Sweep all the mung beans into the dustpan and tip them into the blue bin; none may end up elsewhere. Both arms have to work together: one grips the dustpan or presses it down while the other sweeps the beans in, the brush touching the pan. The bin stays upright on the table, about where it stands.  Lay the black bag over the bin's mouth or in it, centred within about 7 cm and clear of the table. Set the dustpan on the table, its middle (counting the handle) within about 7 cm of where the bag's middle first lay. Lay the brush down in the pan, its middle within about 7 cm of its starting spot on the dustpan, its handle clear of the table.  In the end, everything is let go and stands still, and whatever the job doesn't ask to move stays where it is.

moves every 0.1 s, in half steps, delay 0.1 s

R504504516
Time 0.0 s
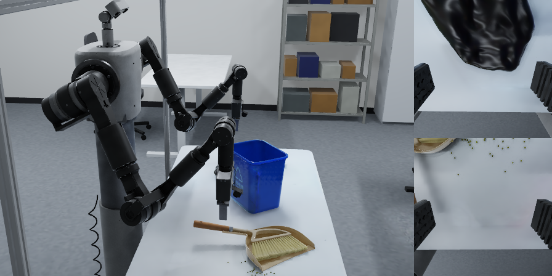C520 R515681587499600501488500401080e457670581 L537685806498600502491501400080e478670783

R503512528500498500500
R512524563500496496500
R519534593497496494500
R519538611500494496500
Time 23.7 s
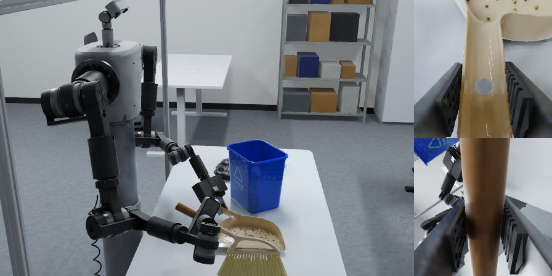C520 R494689595486540591453578458024e436682577 L519730674547574451433494426029e437690781

L494430484482502504490
L493416487488504505490
L490398485493508507490
L492382483495510507490
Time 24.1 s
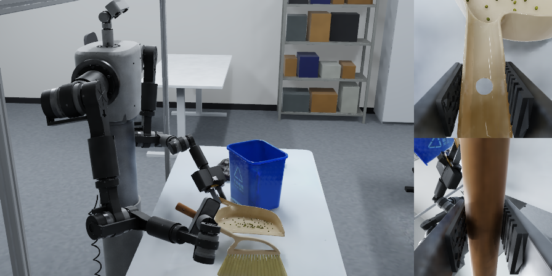C520 R494689595486540591453578458024e436682577 L517717672543571444432484428029e439690781

L498378484497512506490
L502374484497514508490
L523372490497522508490e613450481
L542372494499530508490e644432493
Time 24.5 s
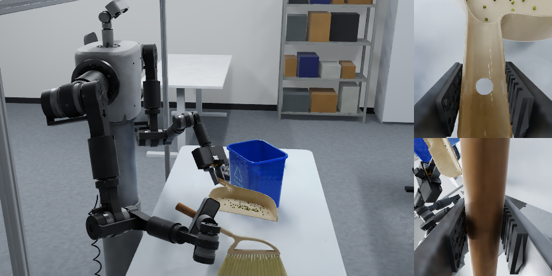C520 R494689595486540591454578458024e436682577 L515693669530573439426477437029e451684775

L565370505503532506490
L567372507503534506490
L567382523503530508490e638392516
L564394540503526506490e631392539
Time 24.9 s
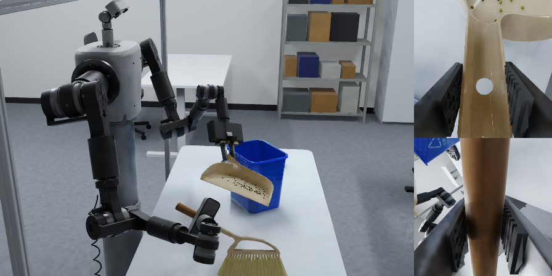C520 R494689595486540591454578458024e436682577 L524668669508575434414471457029e478668774

L562428580504520504490
L559448607504514504490
L554462619504510504490
L550466620504510504490e549458589
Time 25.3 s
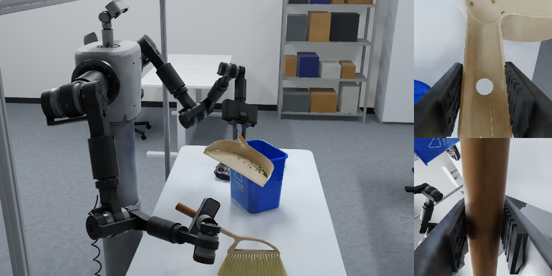C520 R494689595486540591454578458024e436682577 L534655686494577436410468470029e496653784

L551466622504510504490e547454590
L555468627506510503490
L551466624504510504490
L551466624504508504490
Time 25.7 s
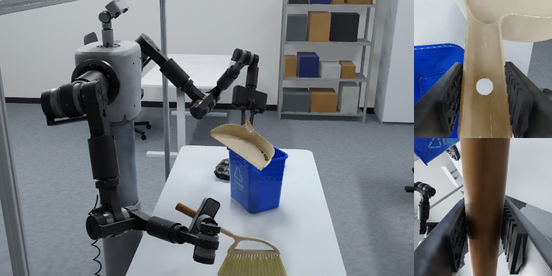C520 R494689595486540591454578458024e436682577 L542649708486578439409466478029e504646799

L549468624507510505490
L547468624507510505490e521452544
L537478625510506503490e514462541
L529486626514506501490
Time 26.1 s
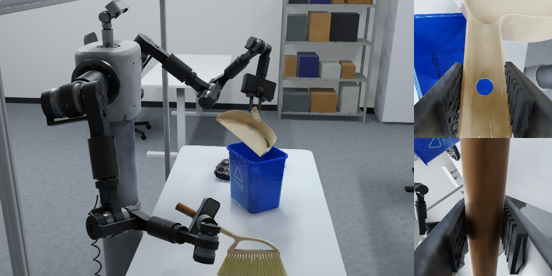C520 R494689595486540591454578458024e436682577 L551643734478580444408464484029e509636811

L525492630518506500490
L523496628518504500490
L523498628520504500490
L521498625520502500490e502470540
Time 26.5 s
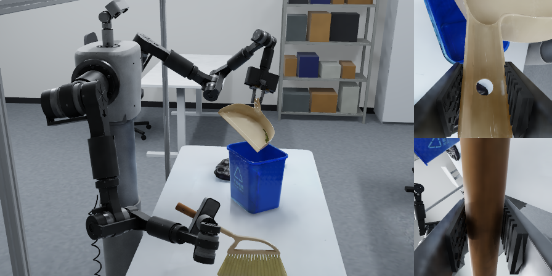C520 R494689595486540591454578458024e436682577 L556642764474587457407465485029e511628823

L515496591514502501490e500480522
L509496553506502501490
L505498526
L501498508
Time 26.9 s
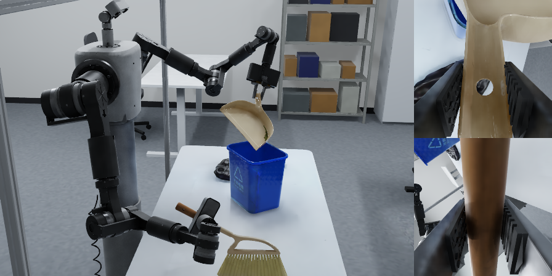C520 R494689595486540591454578458024e436682577 L559641780473590466407466484029e511624829

hold
hold
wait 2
L500496496504502496490
L499492492507504493490
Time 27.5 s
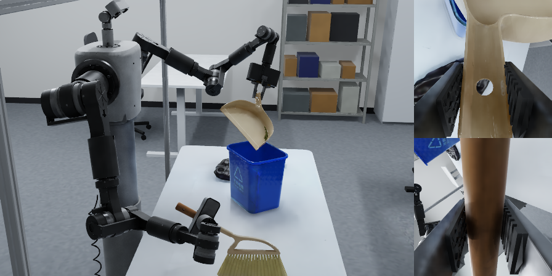C520 R494689595486540591454578458024e436682577 L559641781473590466407466483029e511623829

L496482480515512486490
L495474472520518480490
L495470466522520476490
L494468464522520476490
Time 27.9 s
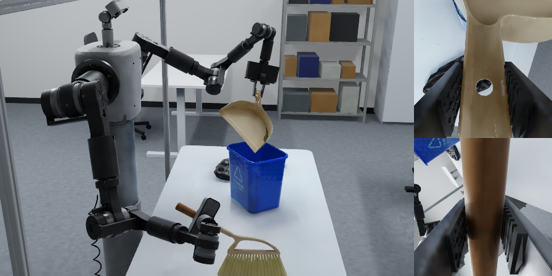C520 R494689595486540591454578458024e436682577 L558637778482596479403479488029e513620826

L495468466522520476490e511486455
L495468466524520475490e511486449
L494468458522520476490
L494468462524520475490
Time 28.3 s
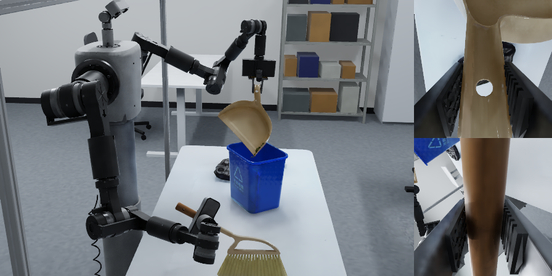C520 R494689595486540591454578458024e436682577 L558631772498600498400498500029e515616818

L495468466522520478490
L495470466522520478490e505488453
L496478476516514482490e502500458
L494486477509510491490
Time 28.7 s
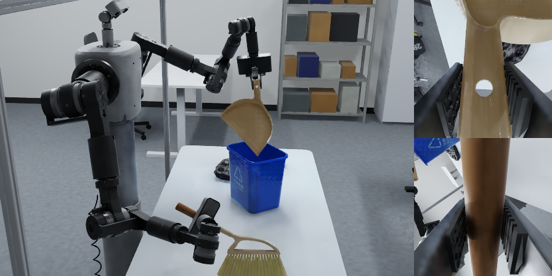C520 R494689595486540591454578458024e436682577 L557625765515598514402513515029e517612811

L499494490504504496490
hold
hold
hold
